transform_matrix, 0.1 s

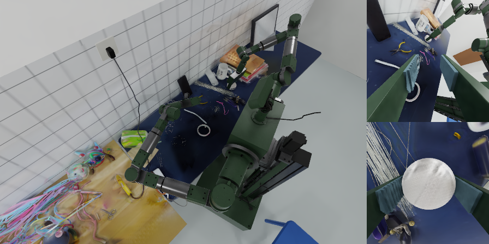R 262 -522 30, 14 -4 -99, -27 -96 1, 70. L 354 -88 252, -22 -84 -50, -77 -16 61, 36. Camera 51 574 1162, 27 -45 -85, -86 -51 0
right matrix: 0.953 -0.269 0.137 0.262 -0.265 -0.963 -0.044 -0.522 0.144 0.005 -0.990 0.030; gripper: 0.070
left matrix: 0.593 -0.773 -0.224 0.354 -0.521 -0.156 -0.839 -0.088 0.614 0.615 -0.495 0.252; gripper: 0.036

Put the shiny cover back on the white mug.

right matrix: 0.956 -0.267 0.120 0.263 -0.264 -0.964 -0.036 -0.521 0.125 0.002 -0.992 0.065; gripper: 0.029
left matrix: 0.593 -0.773 -0.224 0.354 -0.521 -0.156 -0.839 -0.088 0.614 0.614 -0.495 0.252
